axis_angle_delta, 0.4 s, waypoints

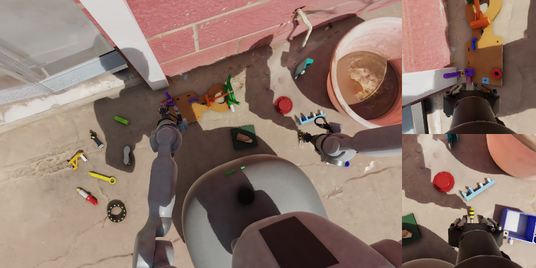R 212 -360 48, 15 -10 -98, -52 -85 0, 30. L 527 197 67, 53 0 -85, -85 2 -53, 18. Camera 312 99 1142, 5 -2 -100, -32 -95 0

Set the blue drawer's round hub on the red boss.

right position: -4.0 -4.3 3.7; rotation: 0.14 0.56 -0.81 8.9; gripper: 3.1
left position: 0.0 0.0 0.0; gripper: 1.8
